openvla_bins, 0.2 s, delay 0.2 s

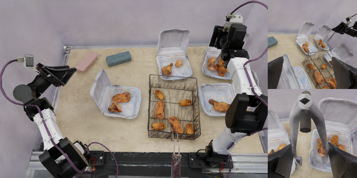R 422 -248 924, 14 -63 77, 99 11 -10, 61. L -268 -85 769, 60 -76 25, 57 19 -80, 87. Camera 986, -5 -50 -87

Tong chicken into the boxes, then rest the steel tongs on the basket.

111 139 122 127 122 119 168 128 128 128 128 128 128 255
